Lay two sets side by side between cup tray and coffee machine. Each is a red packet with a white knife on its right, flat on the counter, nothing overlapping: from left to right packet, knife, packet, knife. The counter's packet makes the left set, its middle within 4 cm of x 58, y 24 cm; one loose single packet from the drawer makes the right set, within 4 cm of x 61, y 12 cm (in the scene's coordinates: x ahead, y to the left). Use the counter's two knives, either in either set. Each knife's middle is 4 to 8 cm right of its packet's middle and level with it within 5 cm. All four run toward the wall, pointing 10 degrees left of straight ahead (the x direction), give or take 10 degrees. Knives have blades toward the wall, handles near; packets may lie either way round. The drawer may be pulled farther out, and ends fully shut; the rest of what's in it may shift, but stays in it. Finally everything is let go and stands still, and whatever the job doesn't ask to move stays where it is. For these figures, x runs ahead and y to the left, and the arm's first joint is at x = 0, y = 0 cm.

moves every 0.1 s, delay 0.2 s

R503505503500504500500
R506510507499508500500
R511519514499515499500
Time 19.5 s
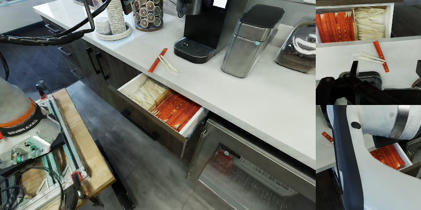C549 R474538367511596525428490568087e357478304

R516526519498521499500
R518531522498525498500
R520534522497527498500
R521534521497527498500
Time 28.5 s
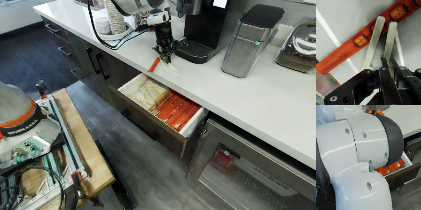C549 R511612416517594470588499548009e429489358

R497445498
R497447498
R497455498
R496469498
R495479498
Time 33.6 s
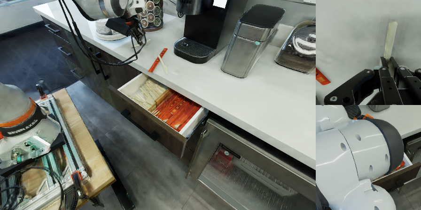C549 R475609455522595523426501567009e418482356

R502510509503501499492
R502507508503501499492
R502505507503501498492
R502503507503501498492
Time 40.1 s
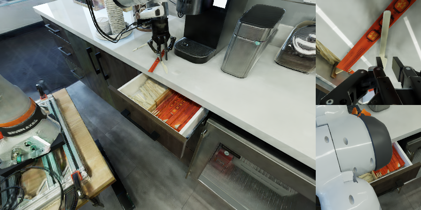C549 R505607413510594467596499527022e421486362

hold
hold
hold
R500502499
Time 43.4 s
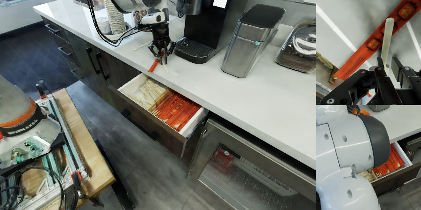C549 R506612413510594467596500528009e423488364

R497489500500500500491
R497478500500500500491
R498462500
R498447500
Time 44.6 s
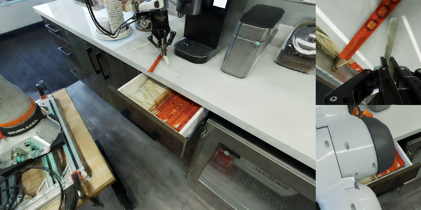C549 R505600412511594467596499528009e419484360

R502495503
R502496502
R501498501
hold
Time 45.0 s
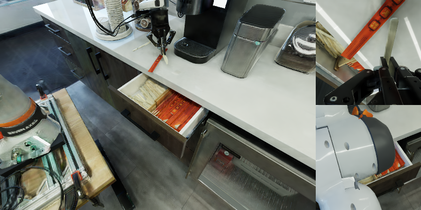C549 R505598413509594467596500528009e419484360

hold
hold
R500501502500496500491
R499501503500493500491
R497500506500485500491
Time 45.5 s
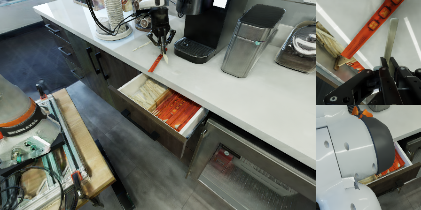C549 R505598413509594467596500529009e418484360

R496500509500480499491
R496499510500475498491
R495499509501473497491
R493499507501472497491
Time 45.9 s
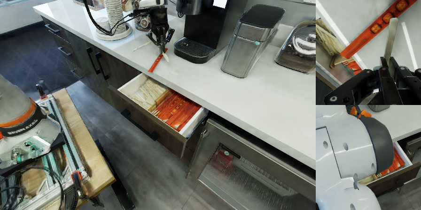C549 R504598416512594469590503544009e418483360

R492498506501471498491
R492498505501471498491
R491498506501471498491
R491498506501471497491
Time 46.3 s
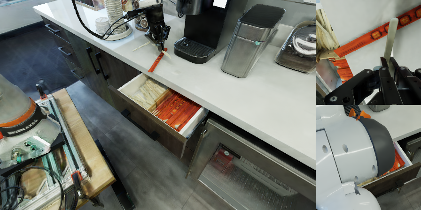C549 R502597420521594474573502569009e415481359

R491498506501471497491
R491498506501471497491
R491498506501471498491
R491498506501471498491
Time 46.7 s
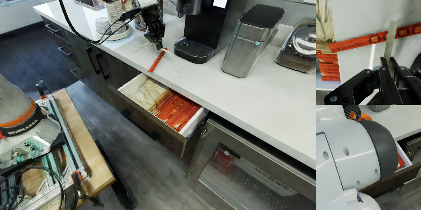C549 R500597424528594482551502586009e412479357

R491498506501471498491
R491498506501471498491
R490498506501470498491
R490498506501470498491
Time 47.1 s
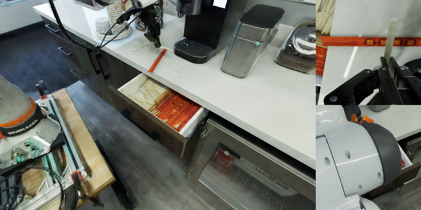C549 R499597427531595489529502596009e410478355

R490498506501471498491
R489498506502471498491
R489498507502471499491
R488499507502472499491
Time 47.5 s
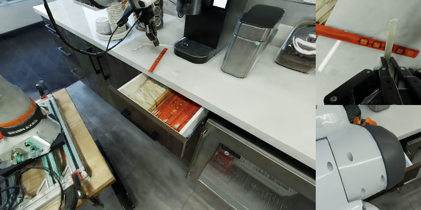C549 R498596431533594498500502600009e409477353

R488499507502472499491
R489499507502472499491
R489500506502472499491
R490500506502472499491
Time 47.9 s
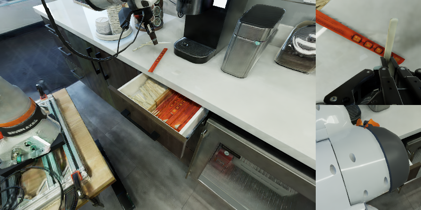C549 R496596434532594508472502596009e409476352

R491501505502472499491
R492501505502472499491
R493502505502472499491
R494505507502475498491
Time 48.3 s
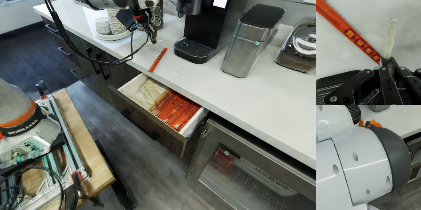C549 R494596437527595518444500583009e409476351

R496507509502478498491
R500518512502486498491
R503526515502492498491
R506528515502496498491
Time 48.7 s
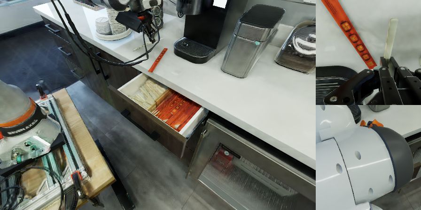C549 R492598439522595523428500570009e411477351

R509527515502498498491
R511523514
R512519512
R512515510
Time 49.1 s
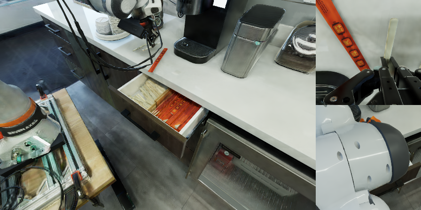C549 R492605441521595524427499568009e415479354

R511512509
R509510509
R508510508
R507511507
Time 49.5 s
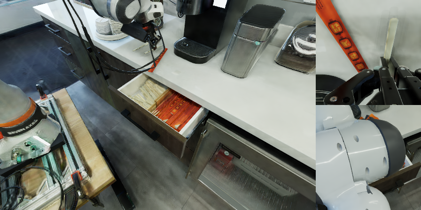C549 R494609443521595524426500567009e419482356

R506511506
R505508505
R505505505
R505503505
